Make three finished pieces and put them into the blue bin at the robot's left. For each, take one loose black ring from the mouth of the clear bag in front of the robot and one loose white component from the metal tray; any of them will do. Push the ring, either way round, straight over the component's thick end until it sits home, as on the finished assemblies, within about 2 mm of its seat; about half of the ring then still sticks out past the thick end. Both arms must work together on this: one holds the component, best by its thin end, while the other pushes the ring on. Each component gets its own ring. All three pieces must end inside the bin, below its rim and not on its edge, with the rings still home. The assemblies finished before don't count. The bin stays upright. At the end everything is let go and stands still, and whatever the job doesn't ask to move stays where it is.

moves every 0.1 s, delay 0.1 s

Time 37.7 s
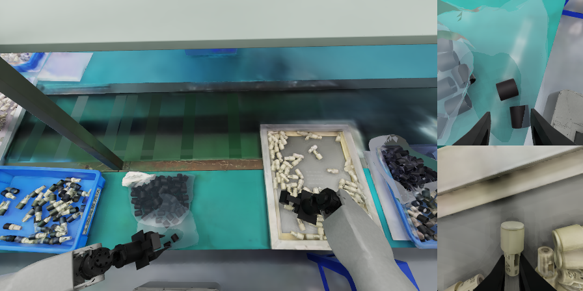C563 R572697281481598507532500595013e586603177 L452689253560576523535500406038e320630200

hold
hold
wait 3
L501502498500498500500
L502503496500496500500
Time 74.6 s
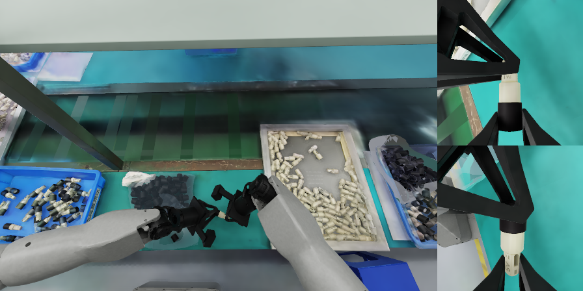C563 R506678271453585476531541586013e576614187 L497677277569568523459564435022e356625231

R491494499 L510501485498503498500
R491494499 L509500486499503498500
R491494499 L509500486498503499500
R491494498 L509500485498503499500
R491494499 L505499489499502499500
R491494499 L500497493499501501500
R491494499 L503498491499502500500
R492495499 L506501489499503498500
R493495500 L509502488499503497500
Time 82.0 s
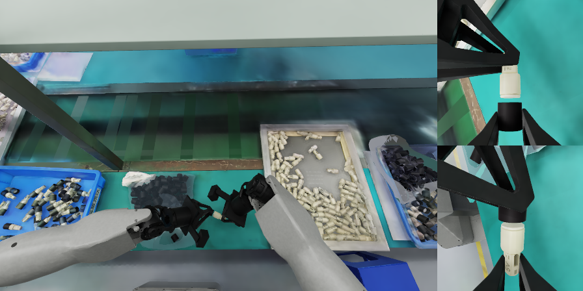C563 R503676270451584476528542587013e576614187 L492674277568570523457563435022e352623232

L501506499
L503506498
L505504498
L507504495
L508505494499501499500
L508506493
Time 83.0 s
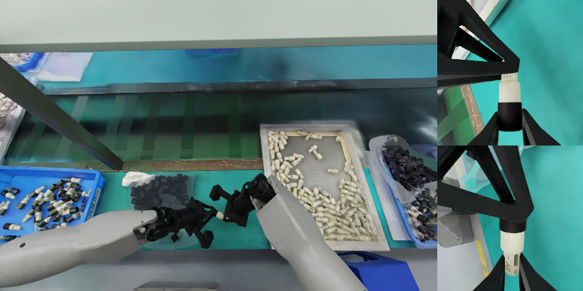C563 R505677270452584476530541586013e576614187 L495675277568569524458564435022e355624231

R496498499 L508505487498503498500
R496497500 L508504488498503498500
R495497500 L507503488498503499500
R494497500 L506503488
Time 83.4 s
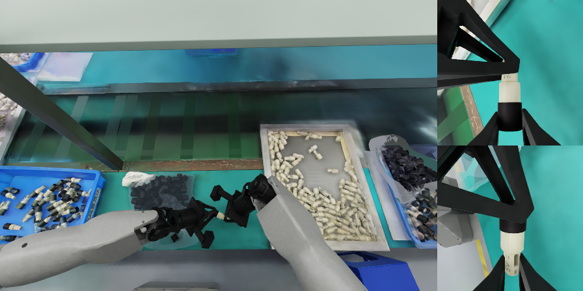C563 R505677270452585476530541586013e576614187 L496676276569568523458564436022e355625231

R494496500 L506503488
R494496500 L506503489
R494497500 L506503488
R494497500 L506503488
R494496500 L506503489
R494496500 L505501491499501500500
R494496500 L503499494
R494496500 L505501492
R494497500 L507502489
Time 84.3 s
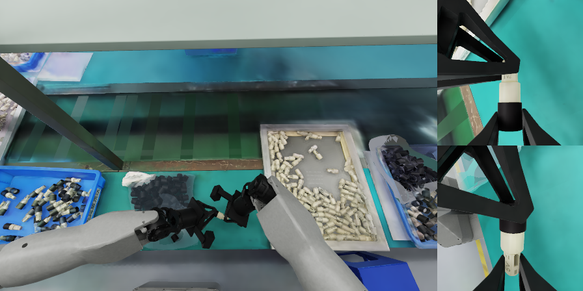C563 R505677270452585476530541586013e576614187 L496676276569569524458564435022e355625231

R495497501 L509503488498502498500
R495497500 L510503488498503498500
R495497500 L512503486498504498500
R494496500 L512502485498504498500
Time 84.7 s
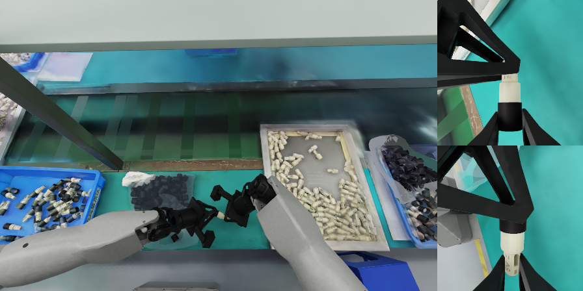C563 R505678270453585476530541586013e576614187 L496676277569568524459564435022e356625231

R494496499 L511502485498503498500
R493496499 L510502485498503498500
R493496499 L510502485498503498500
R492496499 L510502485498504498500
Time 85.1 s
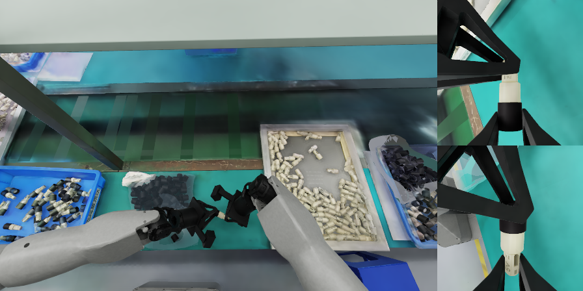C563 R506678270453585476531541586013e577614187 L496676277569568524459564435022e356625231

R492496499 L510502485498504498500
R492496499 L510502485498503498500
R492496499 L510501485498503499500
R492495499 L509501485498503499500
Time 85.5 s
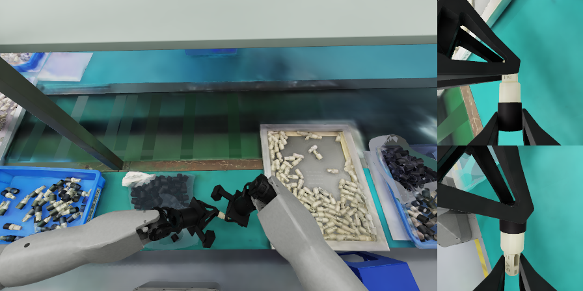C563 R506678270453585477531541586013e577614187 L497676277569568524459564435022e356625231

R492495499 L509501485498503499500
R492495499 L509501484498503499500
R492495499 L509501485498503498500
R492495499 L505500489499503500500
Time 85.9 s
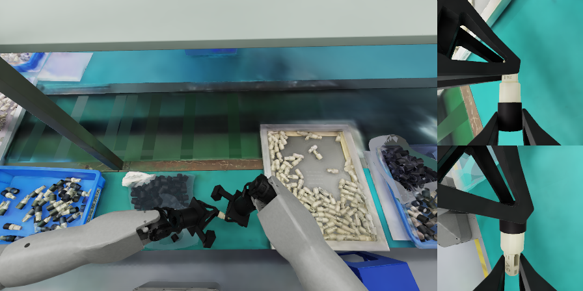C563 R506678270453585476531541586013e577614187 L497676277569568524459564435022e356625231

R492495499 L500498492500502502500
R492496499 L503500490499503501500
R493496500 L507501488498503499500
R494497500 L510503487498503498500
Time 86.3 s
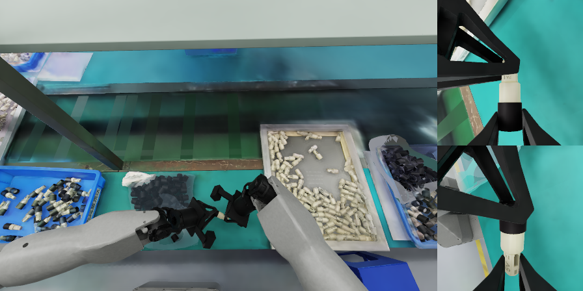C563 R505678270453585476530541586013e577614187 L496676276568570524458563435022e356625232

R494497500 L511503486498504497500
R494497500 L513503484498504497500
R493496500 L514503483498504497500
R492496499 L513502483498504498500
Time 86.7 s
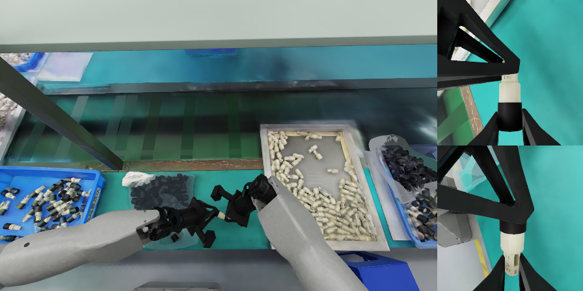C563 R506678270453585477531541586013e577614187 L497676277569568524458564436022e356625231

R492495499 L512502483498504498500
R491495499499499503500 L511501482498504498500
R491495499499499503500 L511501482498504498500
R491495499500499503500 L511501483498504498500
R491495500500499503500 L511501483498504498500
R491495500500499503500 L511501483498504498500
R491495500 L511501483498504498500
R490495500500499503500 L498497492499502501500
R491495500 L484493502501499504500
R492495500 L483493503500500503500
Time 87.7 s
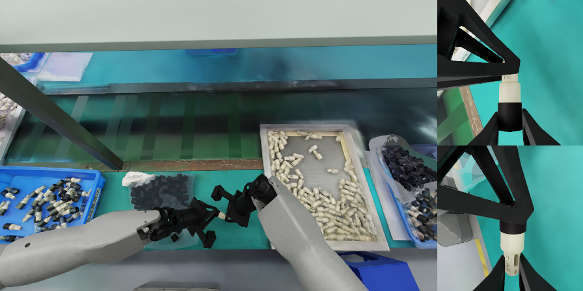C563 R505678270452584476530542586013e577614187 L496676276568569524458564435022e356625231

R497497501 L486497504
R502500501 L490499504
R504502500 L490500504
R504502500 L493502502
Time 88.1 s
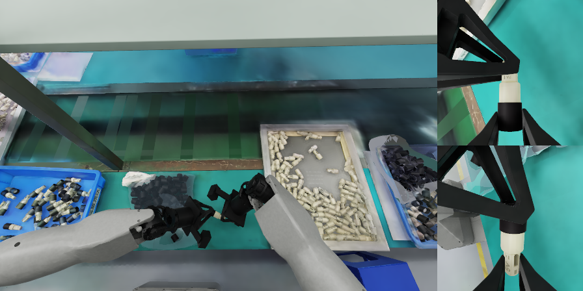C563 R502676270450583475528542586013e576614187 L493674276568570523456563436022e353623232

R503502499 L495504502
R502502499 L496504502
R503502500 L497503502
R502501500 L497502502
L497503502
L497503502
L497502502
L498501501
L498501501
L498501501
L498501501
L498501501
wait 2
L501501500500499501508
L503502499
L506501497
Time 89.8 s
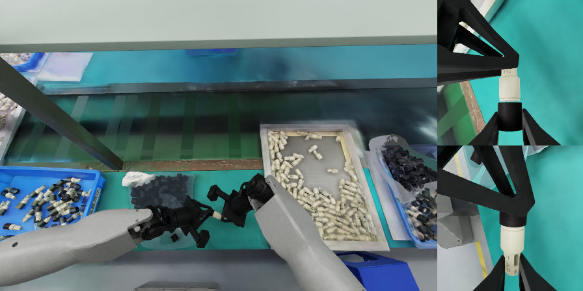C563 R503676270451584476528541587013e576614187 L492674277567570523457563435022e352623232

R496499500 L509500495
R496499500 L513501493500502498500
R498500500 L518502489500503497500
R498500499 L519503486499503497500
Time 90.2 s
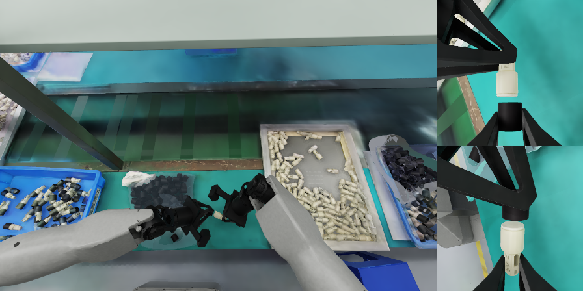C563 R504676270451584476529541586013e576614187 L492675278567570524457563435022e353623232

R498500499 L518503484498503497500
R498499500 L517500486498503497500
R498499501 L517499486498504497500
R497498501 L517498485499504497500
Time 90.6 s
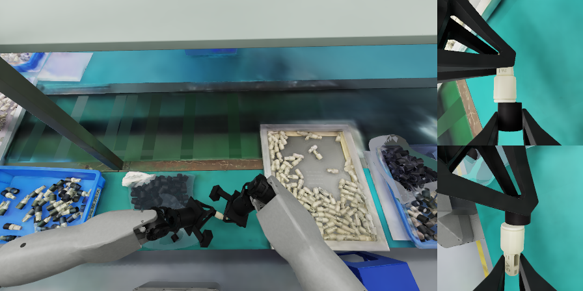C563 R504677270452584476529542586013e576614187 L494677277567570524457563435022e355624231

R496497500 L518497484499504497500
R496497500 L516497484499504497500
R496497500 L516497484498504497500
R495497500 L516497484498504498500
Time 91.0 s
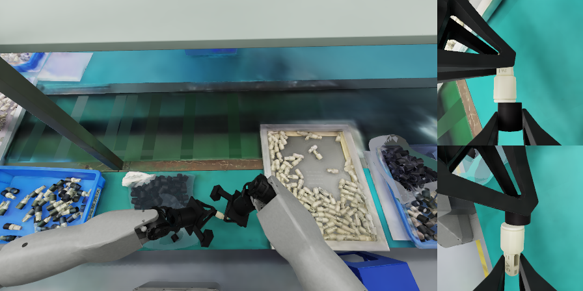C563 R505677270452584476530541586013e576614187 L494677277568570524458563435022e355625231

R495497500 L515497484498503498500
R495497500 L515497484499503498500
R494497500 L515496484499504497500
R494496500 L515496484499504497500
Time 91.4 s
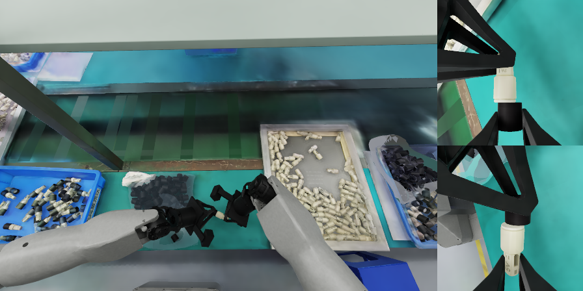C563 R505677270452585476530541586013e576614187 L495677277567570524458563435022e355625231

R494496500 L515497484499504497500
R494496500 L504493491500502500500
R494496500 L494489498501501502500
R495497500 L492489499
R498499501 L494490501
R502501501 L497490500
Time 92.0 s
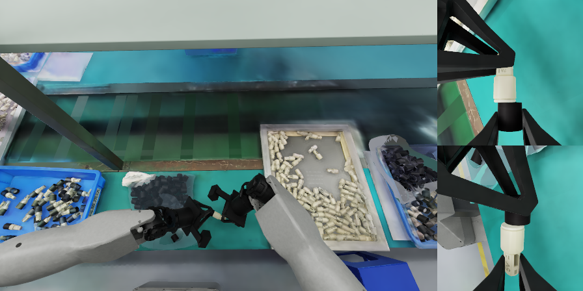C563 R502676270450583476528542586013e576614187 L491675277566571524456562435022e353623232

R503502499 L497490500
R502501499 L501491499
R502501499 L504494499
L507497497
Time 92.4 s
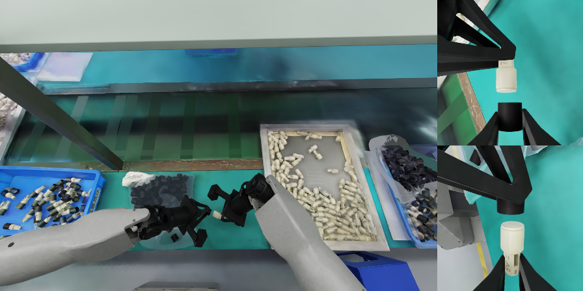C563 R502676270451583476528542586013e576614187 L490674278566571524456563436022e351622232

L508498496
L507498496
L507497496
L507497497
L507497497
L507497496
L505498497
L502499499
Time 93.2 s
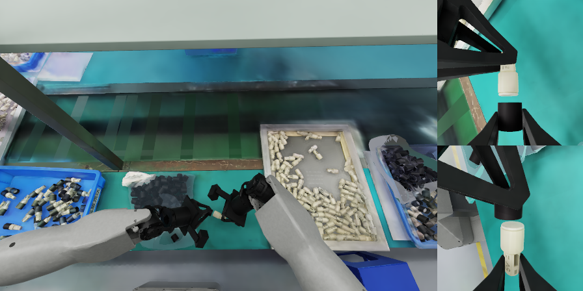C563 R503676270451584476528542586013e576614187 L491673277567571523456563436022e352622232

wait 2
L498501502
L496502503
L498503503
L500503501
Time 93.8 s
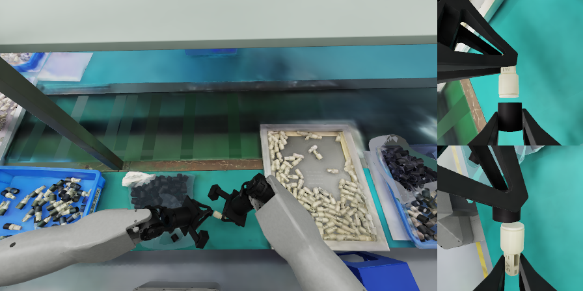C563 R503676270451584476528542586013e576614187 L491673277567570523456563436022e352622232

L501503501
L501502500
L502501500
L502502499
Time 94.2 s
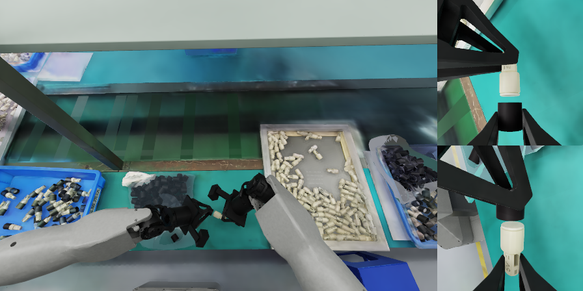C563 R503676270451584476528542586013e576614187 L492673277567570523456563436022e352622232

L501502499
hold
hold
hold
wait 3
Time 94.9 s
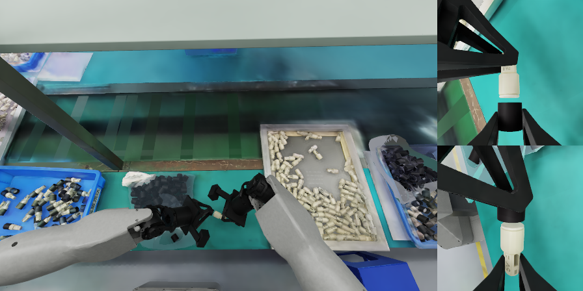C563 R503676270451584476529542586013e576614187 L492674277567571523456563436022e352622232

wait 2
L502501500
L503501501
L504501500
L504501499
L507502497499500499500
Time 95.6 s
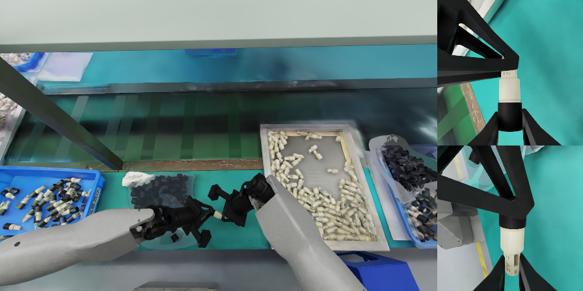C563 R503676270451584476528542586013e576614187 L493674277567570523456563436022e354623232

L510503495499501498500
L511503493
L511503491499502498500
R496498499 L509503491
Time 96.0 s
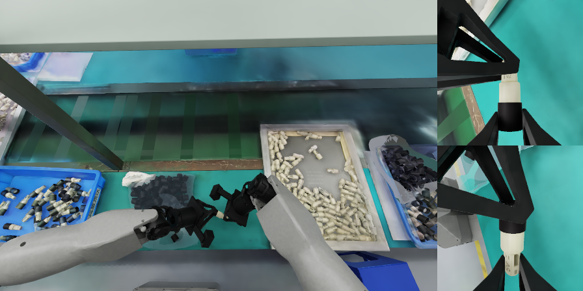C563 R505677271452585476530541586013e576614187 L495675277568569524457564436022e355624232

R495498499 L509502491498502498500
R495497499 L509501491498502498500
R494496499 L510501490498503498500
R494496499 L508500490499503499500
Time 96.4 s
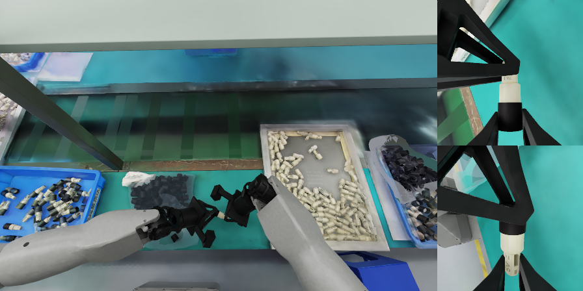C563 R505678270453585476530541586013e576614187 L497676277569569523458564436022e356625232

R494496499 L507500491
R494497500 L504500493
R495497500 L504500493
R495497500 L504500493
R495497500 L504500493
R495497500 L504500493
R495497500 L504500493
R495497500 L497497498500500501505
R495497500 L490495504501498504500
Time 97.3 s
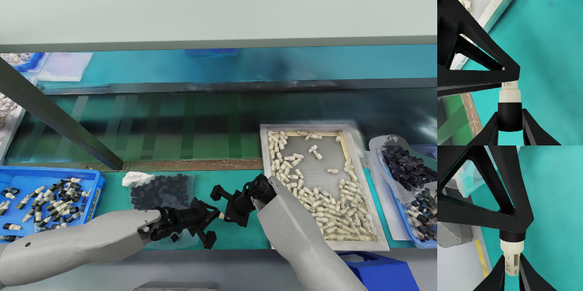C563 R505677270452585476530541586013e576614187 L497676276569569522457564436022e357625232

R495497500500500501516 L491496503501499503500
R498498500500500500516 L495498502
R502500501500500499511 L497499502
R506503502 L498500500
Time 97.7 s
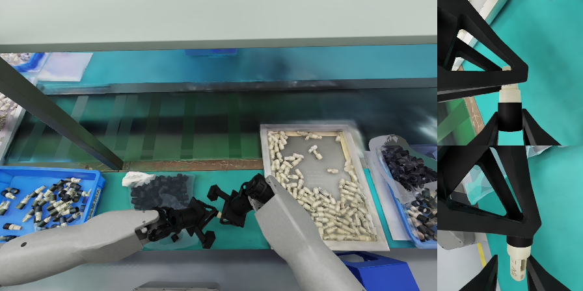C563 R502676270450583475528542586027e576614187 L496675276567570524456563436022e356624232

R505502501 L498500500
R503502500
R511504497 L486498505
R519505494 L472496510
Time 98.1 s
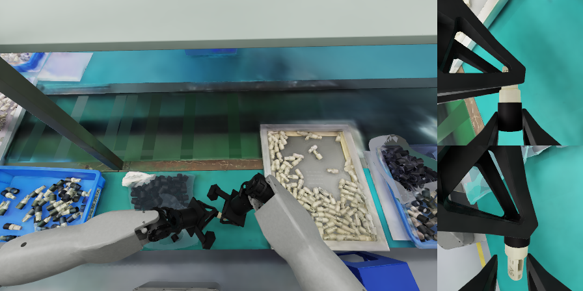C563 R502676270450583476528542586027e576614187 L496675276568570523456563436022e354623232

R534506493502500498500 L449497513497496501500
R527505495 L459497512498495501500
R533506497502500497500 L450499511497494501500e464498483
R540506500505498496500 L447499503495494500500e459499477
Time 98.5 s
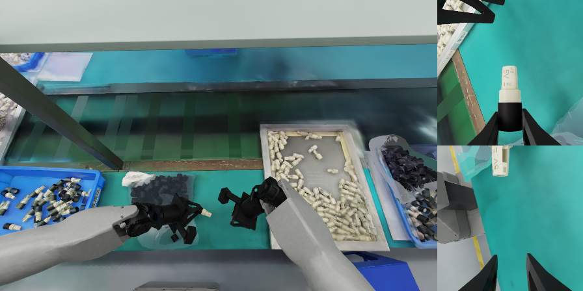C563 R513677269452585477528539588027e580610183 L479673280566571524458561432022e341621228

R531505499504499496500 L458500498495496499500
R540505500504500495500 L446506502495494501500
R545505502505499495500 L441503503494493501500
R532505501503499496500 L456499501496495500500
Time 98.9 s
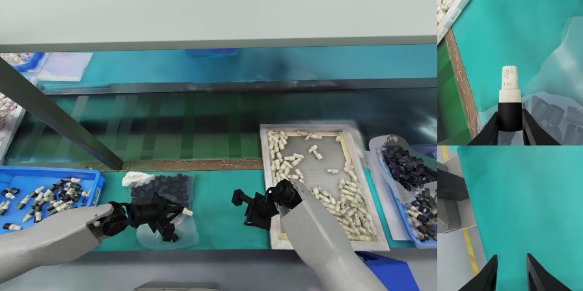C563 R524678269456588482527532591027e583606180 L464673278566572522463556426022e330620222

R539506500503499495500 L447501505496494501500
R544505502506498495500 L441500502494493501500
R552506502507498494500 L429499500493492500500
R560506501506499493500 L419502505493491501500e455485459
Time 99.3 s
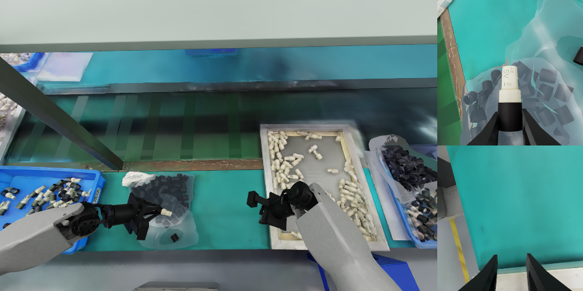C563 R541680271462592488526523594027e587602176 L442671278565573521470550419022e315614211

R559506502506499493500 L420502504493491501500e459484458
R553506502506498493500 L423504500492491501500
R549506501506498494500 L426505495492493501500
R543506500505499495500 L426502501493492501500
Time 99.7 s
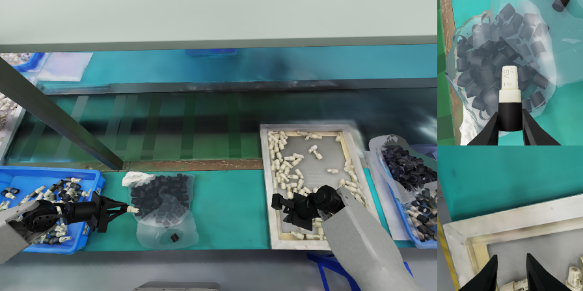C563 R559682272470595494525513596027e589597173 L416671279563575520478542412022e301608199

R539507499504499495500 L424500507493492502500
R531507500503499496500 L425501509493492501500
R524508500503499497500 L425501513494491501500e483484474
R519509499503499497500 L425502515493491501500e487488478
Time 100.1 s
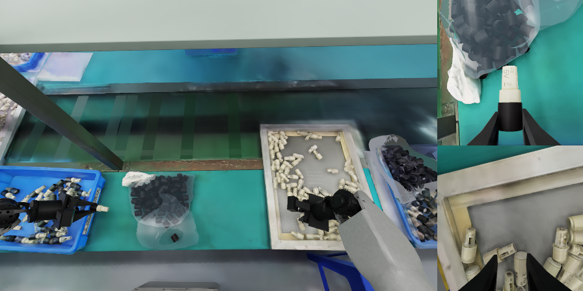C563 R573684273475597500523505597027e591595171 L386670281561577518488532406022e291598188

R516510498502499498500 L427506514492491501500
R514510498501500498500 L428509513492492501500
R512511499502500498500 L429504519493492501500
R508511499 L428500522494492501500
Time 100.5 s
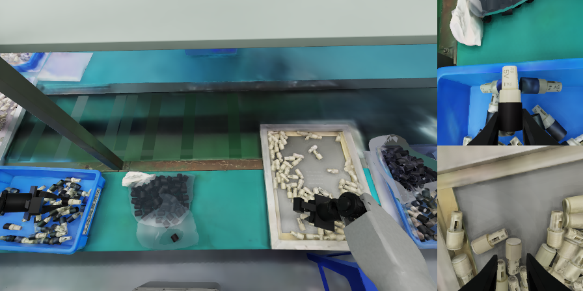C563 R578686274477597503523502597027e591595171 L363672286560579516496522403022e288595183

R505511497501499499500 L429500522494491501500
R504510498 L430499522494491501500
R502508498 L429499522494492501500e505507507
R502506498 L430500522494492500500e508511511
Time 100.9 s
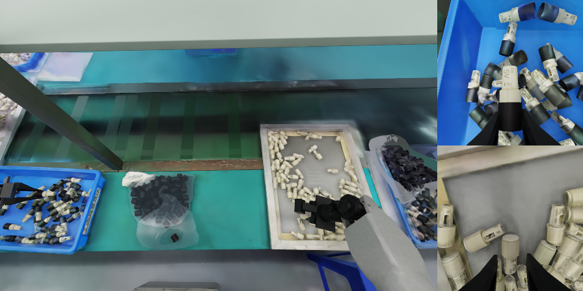C563 R580689274478598505522500597027e590595170 L335672293557581514506512401022e288594184

R501504498 L435504521494491499500
R501503498 L442520513492493500500
R501503498 L446525517493493500500
R501503498 L464530517496495499500
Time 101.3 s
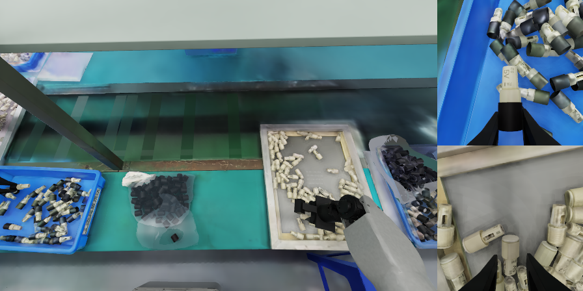C563 R580690274478598505522500597027e590596171 L306677300556582512518502402022e293599191

R501502498 L481535513498497499500
L495533506
L502529502
L503519502
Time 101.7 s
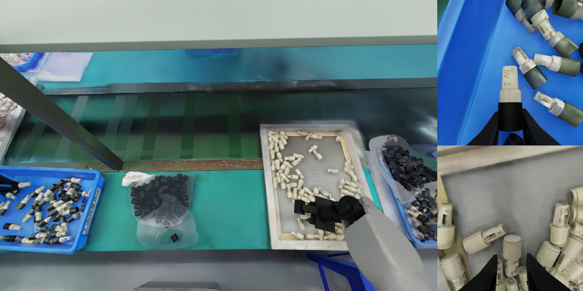C563 R580690273479598505522500598027e590596170 L301688303556582512520500402022e300605199

L501515501
L499512501
L498511500
L500507500
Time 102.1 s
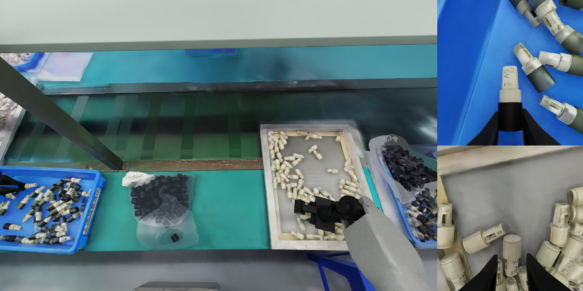C563 R580690273479598505522500598027e590596170 L301692303557582512520500402022e302607201

L501503500
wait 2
L499501499
L499501500
L499501500
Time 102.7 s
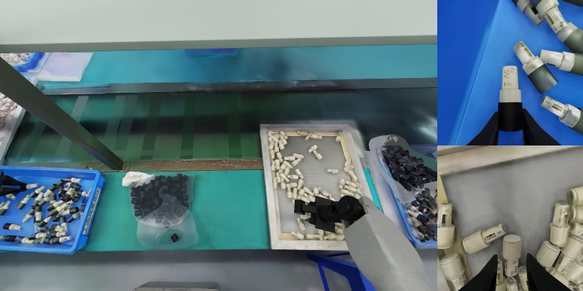C563 R580690273479598505522500598027e590596170 L301693303557582512520500402022e303608202

hold
hold
L500500500500500500518
L501500500500500500518
L500500500500500500512
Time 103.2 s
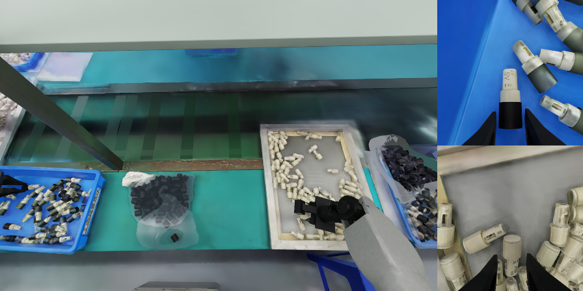C563 R580690273479598505522500598027e590596170 L301693303556582512520500402032e303608202

hold
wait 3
R499506501500499499500 L500485500
R498512501 L500470500
R496514501500498500500 L505450498501506501500
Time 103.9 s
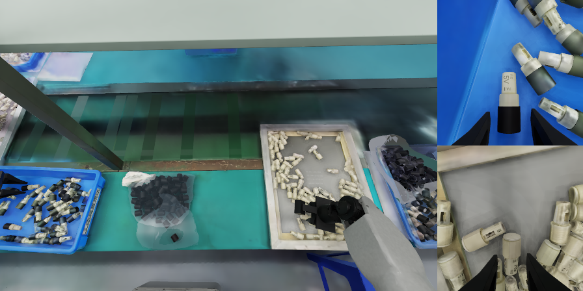C563 R581692273480598505522500598027e590597171 L303691302557582510519499402038e301606200

R495513501 L507437496501511501500
R498509501 L530450491502513501500
R500506502 L552470488502513501500
R499504501 L567491479500514501500
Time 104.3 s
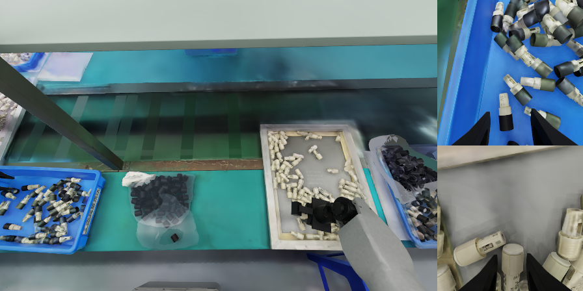C563 R580696273479598504520500598027e589599172 L313670301556582505505502400038e295599195

R499504501 L571503476499514501500
R498502501500500500495 L569503477500513500500e501510493
R499501501500500500495 L567499479500512500500e504512496
R499500500500500500490 L568501478499512500500
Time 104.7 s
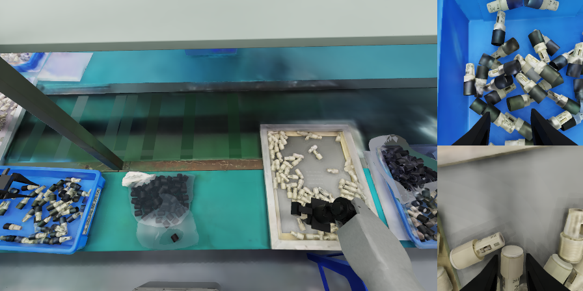C563 R580697273480598504520500598024e588600172 L337671293555583495489502401038e293599192

R499499501500501500490 L571504477499513500500
R499499501500501500490 L575501479500513499500
R500500501500500500491 L573499481500512500500
R500500501500500500495 L571499481500512500500
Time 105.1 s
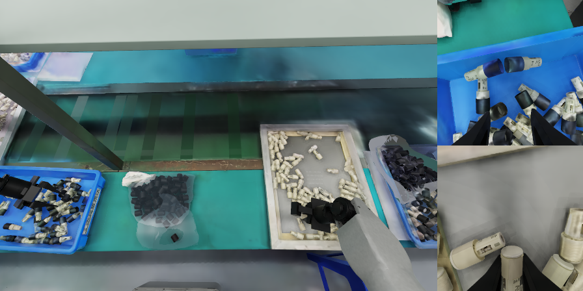C563 R580697273480598504520500598018e588600172 L363671285553584485473501404038e296604194

R499500501500500500495 L571499481501513500500e521524516
R494497505500500500495 L572500482501513499500e525527517
R488494511500500501505 L574505480500513499500
R484495513 L573512475499513500500
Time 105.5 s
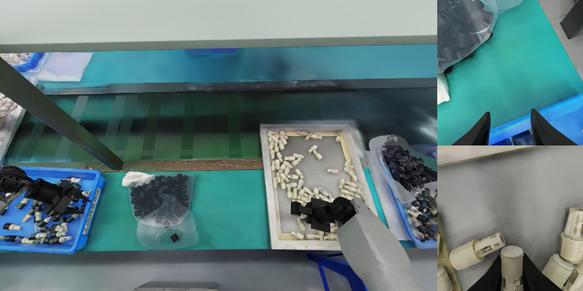C563 R580697273481598502521502598019e588600172 L392672277549584477456501410038e306612201

R481497515 L573511476500513500500
R478499515503499501500 L573507480500513499500
R474500517504499502500 L571507482500512499500
R473500517504499503500 L572508482501512499500
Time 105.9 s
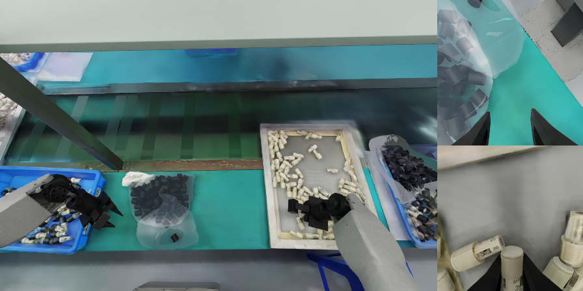C563 R578697275483598501522503597018e587602174 L419678268543585468441500419038e319621209

R474500515503499503500 L571510479501513500500
R485500507 L566509480500512500500
R494499504 L562507484500511499500e547518518
R497499502500500500514 L548507489500508500500
